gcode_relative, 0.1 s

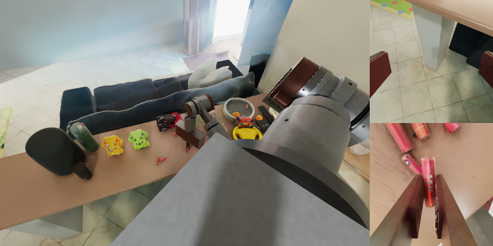R 348 -438 57, 0 0 -100, -100 -5 0, 9. L 546 424 76, 74 1 -68, 1 -100 0, 84. Base. Head -49 52. Camera 41 -49 882, 41 -47 -78, -75 -66 0

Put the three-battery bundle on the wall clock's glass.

T1 G91 G1 X-14.6 Y-21.3 Z10.4 A0.1 B0.1 C1.0 S0.0
